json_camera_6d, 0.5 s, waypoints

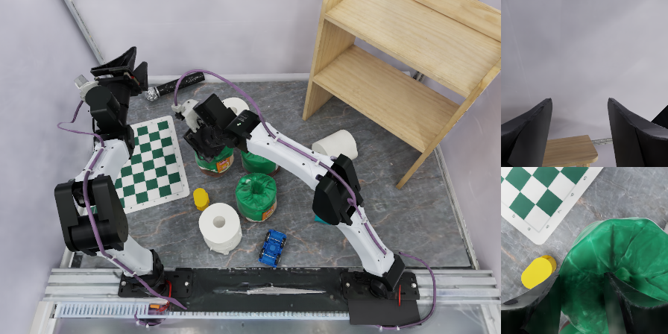R -134 -48 946, -58 7 81, 52 -73 44, 37. L -300 -283 865, -1 -94 35, -16 -35 -93, 54. Camera 951, -3 -49 -87
{"right": {"position": [-0.134, -0.048, 0.946], "rotation": [-0.622, -0.681, -0.386, 0.522, -0.729, 0.443], "gripper": 0.037}, "left": {"position": [-0.300, -0.283, 0.865], "rotation": [-0.988, 0.064, 0.143, -0.156, -0.346, -0.925], "gripper": 0.054}}

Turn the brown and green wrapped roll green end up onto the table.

{"right": {"position": [-0.133, -0.041, 0.955], "rotation": [-0.669, -0.641, -0.377, 0.497, -0.762, 0.415], "gripper": 0.000}, "left": {"position": [-0.300, -0.283, 0.865], "rotation": [-0.988, 0.064, 0.143, -0.156, -0.346, -0.925], "gripper": 0.053}}
